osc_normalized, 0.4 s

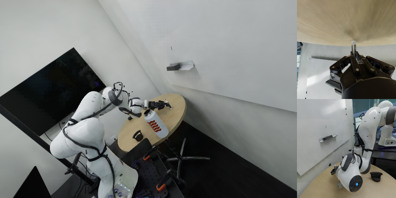R 521 513 59, 77 -47 -43, 51 86 0, 16. Camera 251 -608 654, 13 92 -36, 78 -32 -54

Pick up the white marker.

[-0.003, 0.003, -0.001, 0.003, -0.007, 0.009, -0.14]
